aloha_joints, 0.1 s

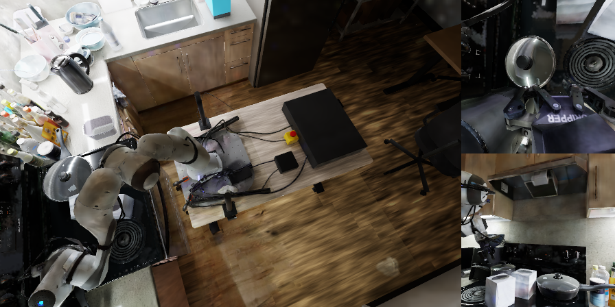R joints 25 30 13 -86 -32 117 -45, 633 345 164, 27 -25 -93, -96 -13 -24, 62. Camera -43 474 1254, -13 -36 -93, -94 35 0
[0.432, 0.528, 0.224, -1.506, -0.552, 2.042, -0.779, 0.71]

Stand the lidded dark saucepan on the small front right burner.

[0.537, 0.657, 0.189, -1.353, -0.666, 1.998, -0.709, 0.71]
